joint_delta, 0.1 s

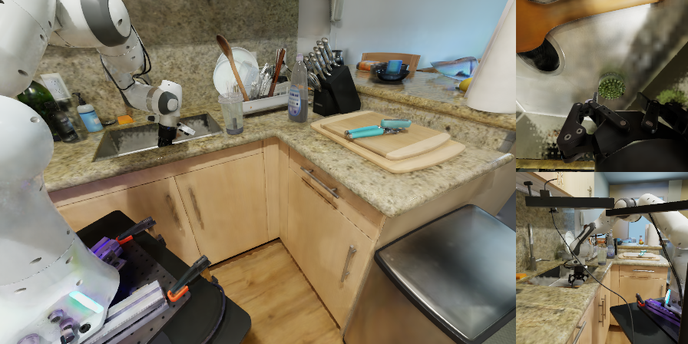R joints 32 51 7 -90 15 126 -140, 461 434 48, -35 10 -93, -26 -97 -1, 88. Camera 49 -433 513, 66 52 -55, 59 -81 -6

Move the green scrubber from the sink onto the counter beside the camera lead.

R509537496539491497502501
